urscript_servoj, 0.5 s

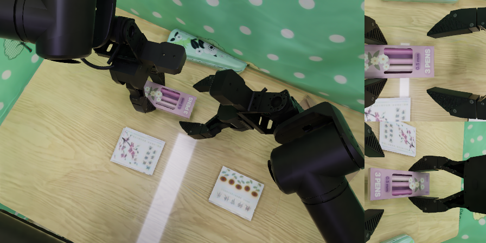R joints -28 -43 42 -119 -15 44 59, 388 -7 86, -3 70 -71, 100 4 0, 88. L joints -89 44 -96 -117 51 67 -33, 386 81 76, 1 -22 -98, -100 -4 0, 56. Camera 184 -72 765, 23 9 -97, 38 -93 0
servoj([-0.4946, -0.7552, 0.7252, -2.0726, -0.2539, 0.7608, 1.0252]) # right
rq_move(48) # right
servoj([-1.5588, 0.7647, -1.6842, -2.0495, 0.8888, 1.1684, -0.5753]) # left
rq_move(122) # left

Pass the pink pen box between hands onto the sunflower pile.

servoj([-0.4916, -0.7324, 0.7427, -2.0536, -0.2422, 0.7520, 1.0099]) # right
rq_move(147) # right
servoj([-1.5655, 0.7439, -1.6927, -2.0407, 0.8879, 1.1740, -0.5742]) # left
rq_move(147) # left
